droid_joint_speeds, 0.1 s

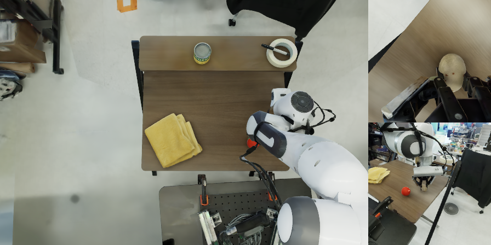R joints -10 49 -3 -108 3 158 -58, 592 -135 17, 0 -1 -100, -68 73 -1, 30. Camera 419 225 1095, 16 -1 -99, -2 -100 0

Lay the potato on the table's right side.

[0.00, 0.00, 0.00, 0.00, 0.00, 0.00, 0.00, 1.00]
